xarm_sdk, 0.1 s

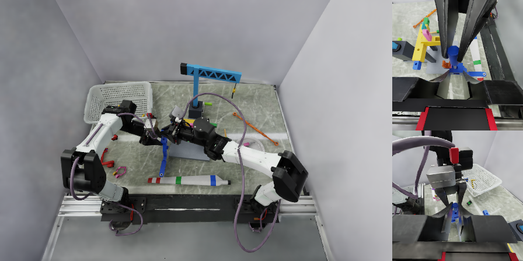R 245 116 270, 35 93 -8, 93 -36 -1, 14. L 246 134 188, -11 -90 -43, -99 12 1, 32. Camera -150 -2 952, 50 -2 -86, 0 -100 2
right.set_servo_cartesian([244.9, 115.8, 270.4, -172.5, -85.3, 61.6])
right.set_gripper_position(140)
left.set_servo_cartesian([246.3, 134.3, 187.8, 179.0, -64.7, -95.7])
left.set_gripper_position(312)

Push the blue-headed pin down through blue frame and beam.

right.set_servo_cartesian([243.8, 111.7, 271.2, -171.4, -84.8, 60.4])
right.set_gripper_position(0)
left.set_servo_cartesian([246.4, 134.3, 187.1, 178.7, -64.7, -95.4])
left.set_gripper_position(0)
